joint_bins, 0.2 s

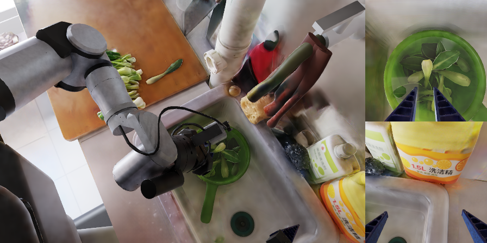R joints -10 -8 -6 -138 -15 87 -93, 437 -217 252, 80 13 -59, 17 -99 1, 103. L joints -51 42 -71 -122 13 89 2, 382 89 127, 63 -1 -78, -3 -100 -1, 25. Camera 227 -32 854, 17 30 -94, 87 -49 0

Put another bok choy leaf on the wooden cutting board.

128 128 128 128 128 128 128 255 125 126 123 129 125 130 125 63
